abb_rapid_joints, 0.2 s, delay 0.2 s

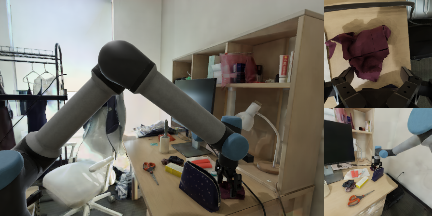R joints -201 -47 82 -125 -90 0, 710 -123 42, -1 0 -100, -35 -94 0, 85. Camera 155 -498 451, 52 84 -13, 85 -52 2
MoveAbsJ [-200.5,-46.7,82.4,-125.2,-90.1,-0.3], vmax, fine, tool0;
g_MoveTo 84.7;

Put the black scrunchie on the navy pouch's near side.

MoveAbsJ [-200.5,-49.0,81.3,-122.2,-90.1,-0.3], vmax, fine, tool0;
g_MoveTo 84.9;
